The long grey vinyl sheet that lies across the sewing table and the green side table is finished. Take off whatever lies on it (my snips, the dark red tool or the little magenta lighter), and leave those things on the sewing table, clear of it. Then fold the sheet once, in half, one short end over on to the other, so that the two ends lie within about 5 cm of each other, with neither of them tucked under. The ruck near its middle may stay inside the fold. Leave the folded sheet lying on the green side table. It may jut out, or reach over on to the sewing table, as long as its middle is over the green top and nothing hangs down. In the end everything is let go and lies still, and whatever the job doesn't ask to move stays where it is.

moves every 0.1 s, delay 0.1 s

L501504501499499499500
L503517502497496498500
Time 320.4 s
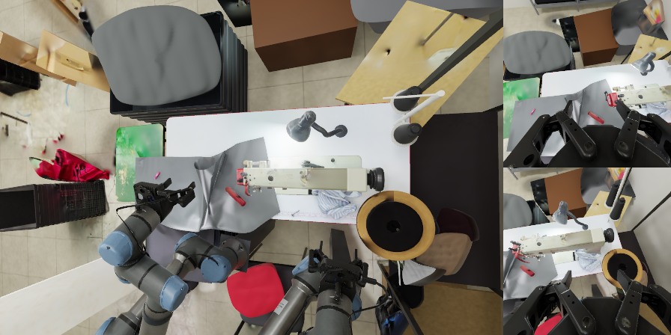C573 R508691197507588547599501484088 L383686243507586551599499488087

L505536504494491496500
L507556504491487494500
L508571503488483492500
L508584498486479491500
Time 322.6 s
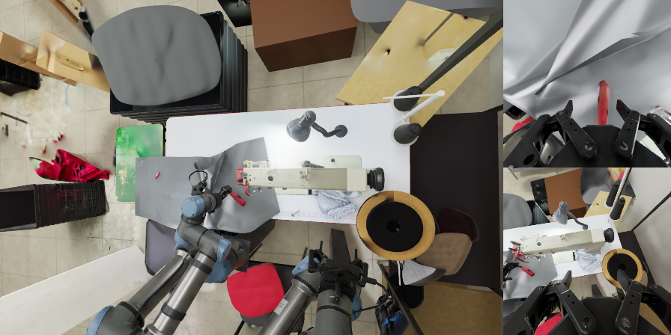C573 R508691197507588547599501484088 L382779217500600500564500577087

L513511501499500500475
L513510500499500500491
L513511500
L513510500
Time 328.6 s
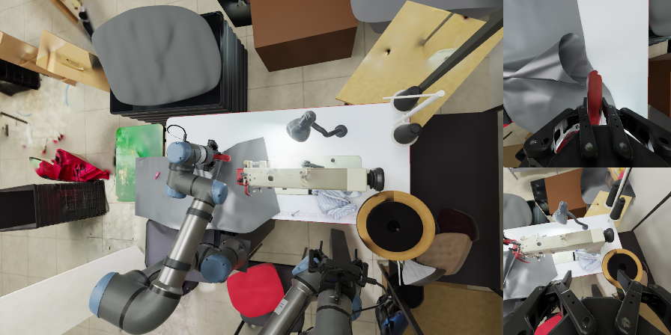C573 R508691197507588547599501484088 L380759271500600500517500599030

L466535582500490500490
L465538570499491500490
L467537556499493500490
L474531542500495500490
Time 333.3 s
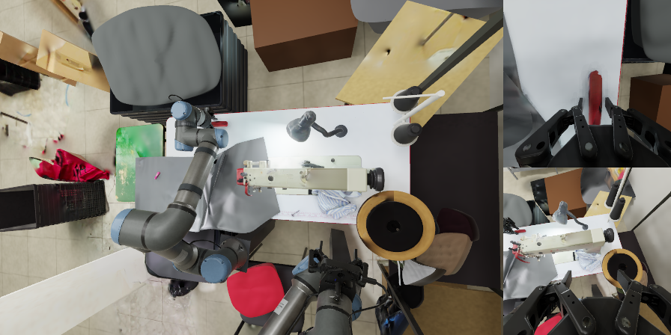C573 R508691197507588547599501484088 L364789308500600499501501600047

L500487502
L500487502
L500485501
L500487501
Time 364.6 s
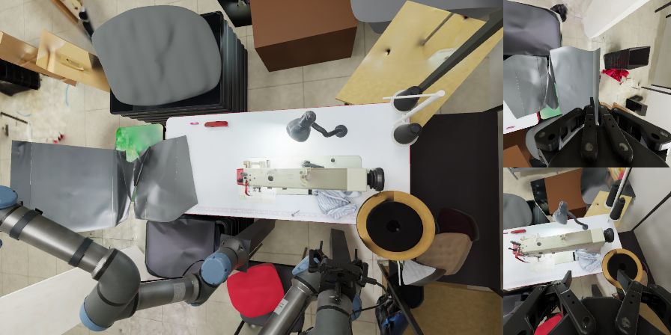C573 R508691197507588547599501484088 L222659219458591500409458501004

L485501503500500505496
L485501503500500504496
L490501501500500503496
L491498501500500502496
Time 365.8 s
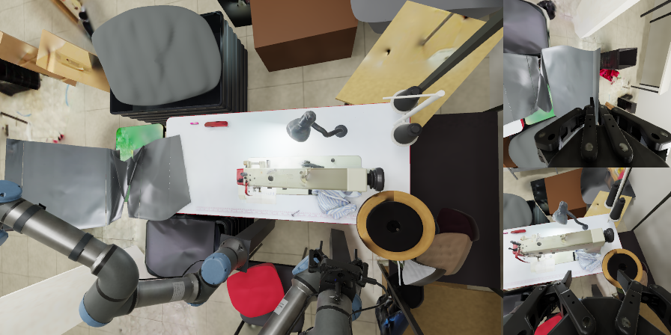C573 R508691197507588547599501484088 L211660221449586500414449501004

L495501501
L495500501500500502496
L495500501
L496500501
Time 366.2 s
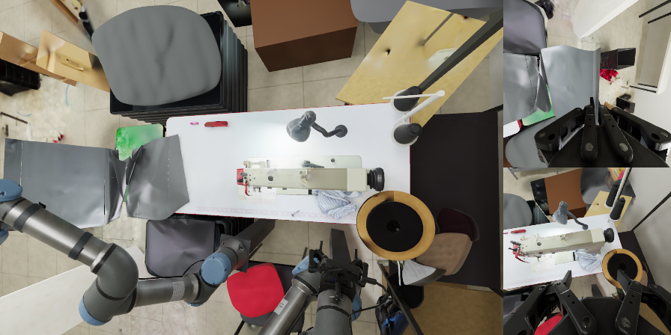C573 R508691197507588547599501484088 L210660222448585500415448500004

L497498501
L496500501500500501496
L496500500
L497501500
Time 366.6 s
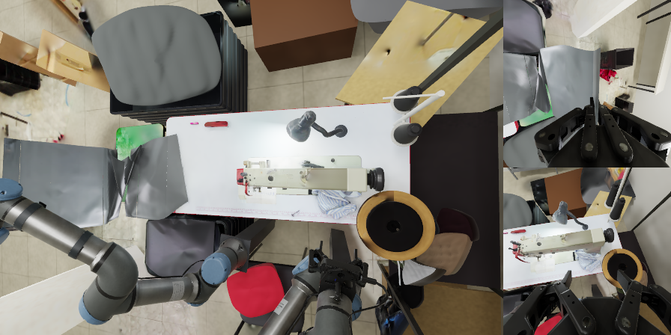C573 R508691197507588547599501484088 L208660222446584500416446500004

L498499500
L498500501500501501496
L497500501
L497500501
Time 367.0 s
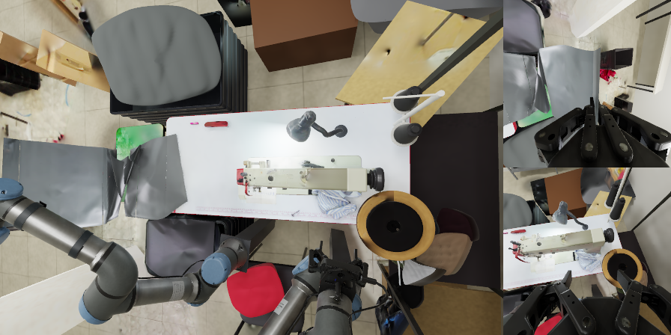C573 R508691197507588547599501484088 L207660222446584500416446501004

L498498500
L498500500500500501496
L498501500
L497500500
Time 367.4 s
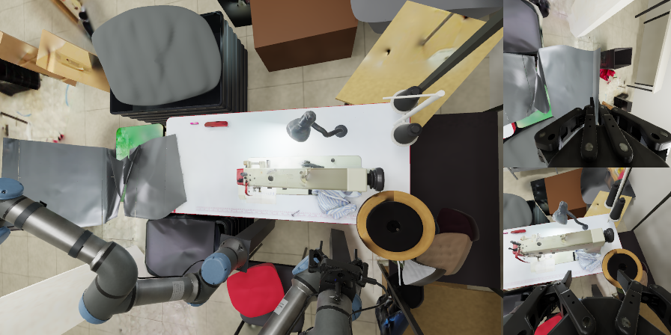C573 R508691197507588547599501484088 L206660222445584500416445501004

L498498500
hold
hold
hold
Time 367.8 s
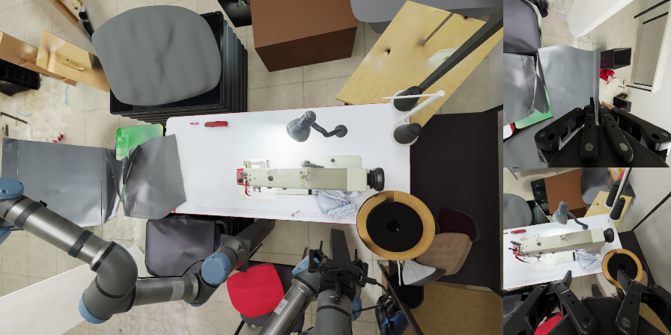C573 R508691197507588547599501484088 L206660222445583500417445501004

hold
L503503502
L512511504500500498496
L525523507501501495496
L539533508501501491496
L550543508501501489496
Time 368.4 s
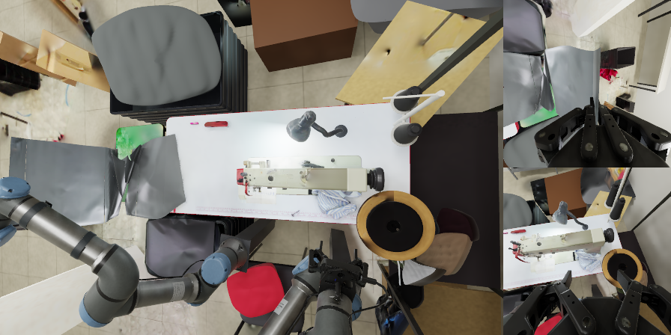C573 R508691197507588547599501484088 L213667224450586501414450501004

L559550506501500487496
L564555503501500487496
L566555499501500487496
L564553495500500488496
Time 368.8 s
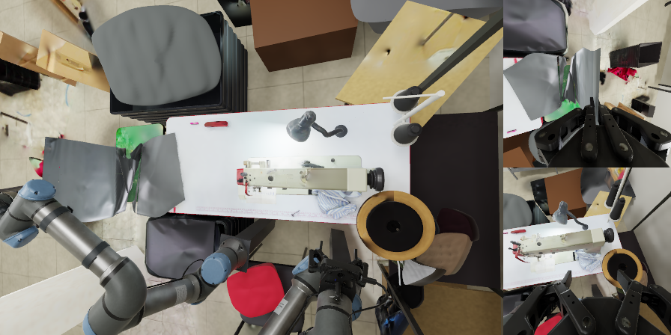C573 R508691197507588547599501484088 L232684225463593501407463501004

L558546493500500490496
L547537493499500492496
L530523495500500495496
L514510497
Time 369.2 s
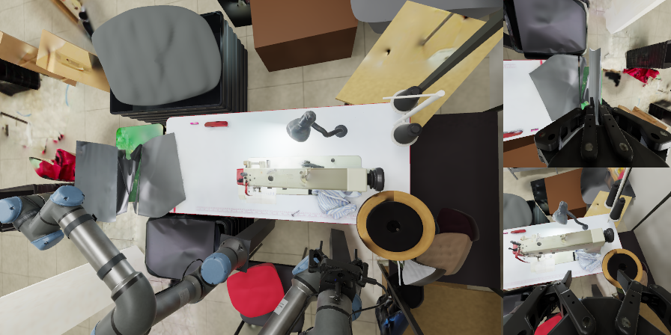C573 R508691197507588547599501484088 L251700222475597500403475502004

L504502499
hold
hold
hold
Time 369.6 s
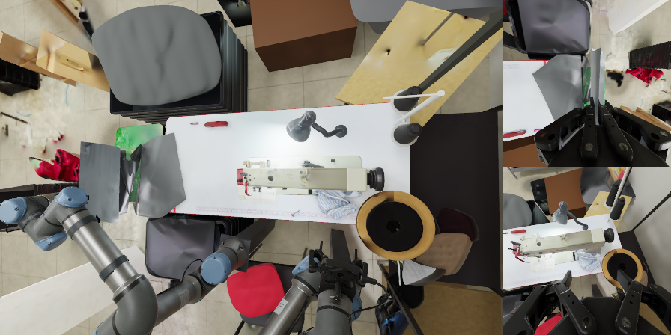C573 R508691197507588547599501484088 L253702221476597501403476502004

hold
L502507502
L507527507500500499496
L515555512
L525580514500500497496
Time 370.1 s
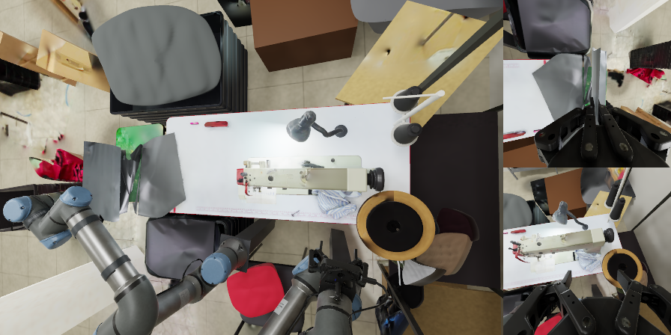C573 R508691197507588547599501484088 L256711223477597501403477502004

L536596511500500497496
L544602504500500496496
L549599496500500497496
L548586489500500497496
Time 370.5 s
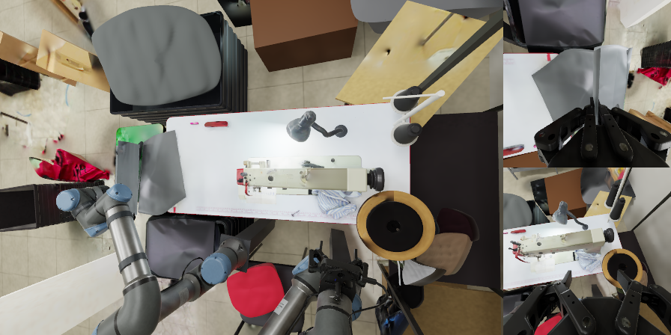C573 R508691197507588547599501484088 L271747225481598500402481502004

L541567486
L528542489
L513519495
L503504499
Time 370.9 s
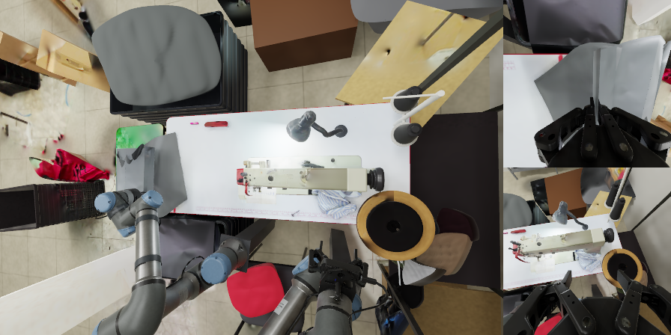C573 R508691197507588547599501484088 L282765220482598500402482502004

hold
hold
hold
L503504500
L507507500
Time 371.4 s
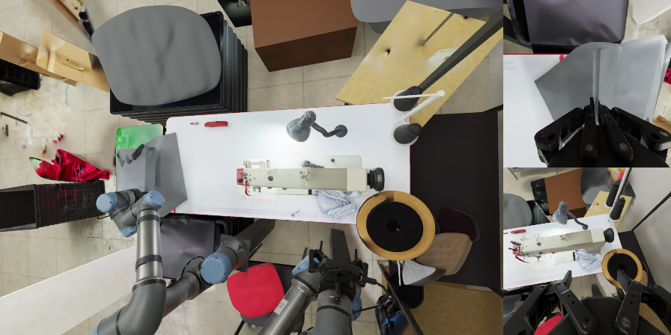C573 R508691197507588547599501484088 L282765220482598500402482502004

L511510500
L511510500500500502496
L511510500
L510510500
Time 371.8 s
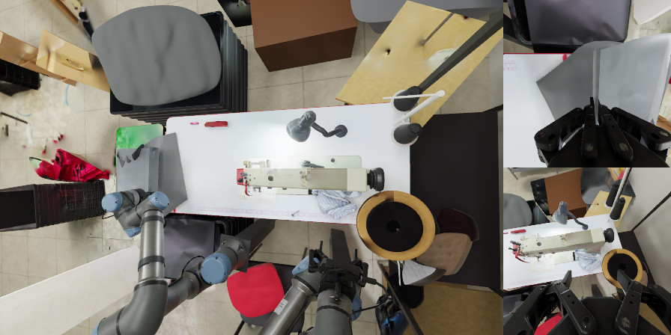C573 R508691197507588547599501484088 L286769220480598500402480502004

L507507500
L507506500500500501496
L507506501
L507507501
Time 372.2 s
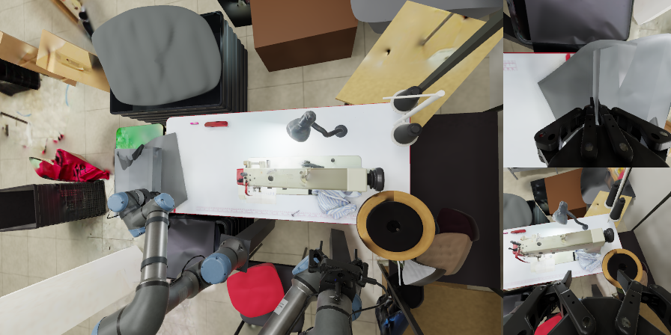C573 R508691197507588547599501484088 L288771220480598500402480502004

L506506500500500501496
L506507500
L506506500
L505505500500500501496
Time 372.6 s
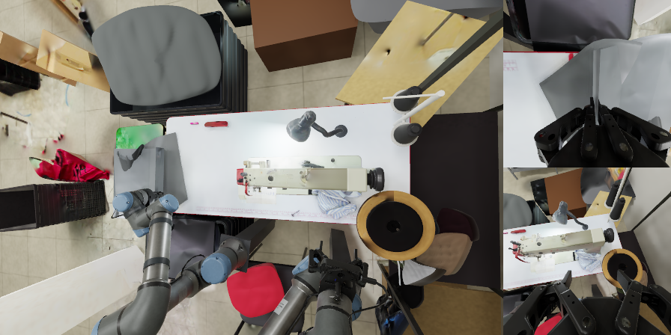C573 R508691197507588547599501484088 L290773220479598501402479502004

L505505500
L505505500
L504504500
L504504500
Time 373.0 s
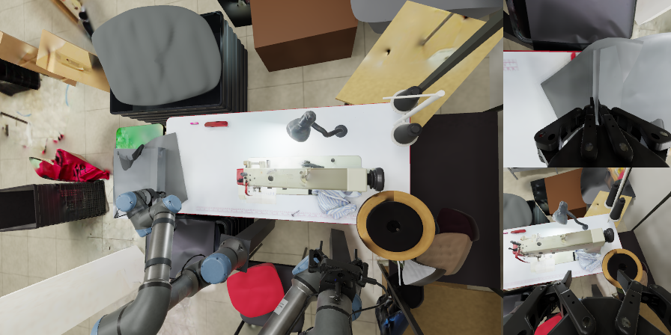C573 R508691197507588547599501484088 L292775220478598501402478502004

L503503500500500501496
L503503500
L502502500
L502502500
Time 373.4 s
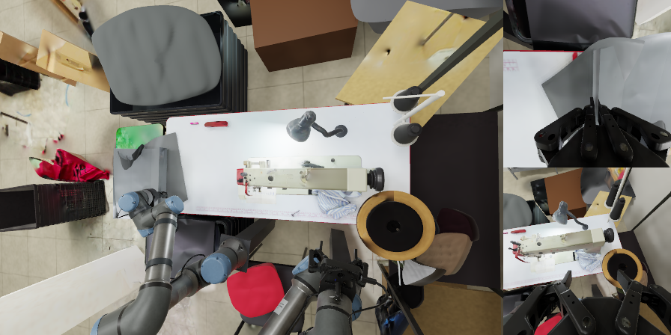C573 R508691197507588547599501484088 L293776220477597501403477501004

L502502500
L503503500
L503502500
L503502500
